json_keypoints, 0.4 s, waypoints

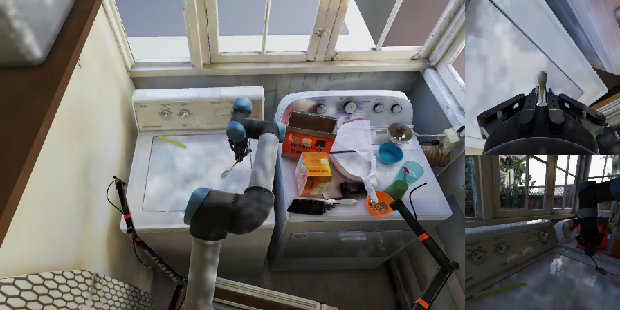R 738 -18 101, -22 5 -97, -71 -70 13, 13. Camera -60 4 1242, 58 1 -81, 0 -100 -1
{"arm": {"points": [765.1, -24.0, 217.9, 750.0, -6.5, 99.0, 726.5, -29.7, 103.2]}}

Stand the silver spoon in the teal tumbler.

{"arm": {"points": [725.3, -106.5, 336.9, 730.4, -146.3, 223.3, 713.1, -155.4, 227.5]}}
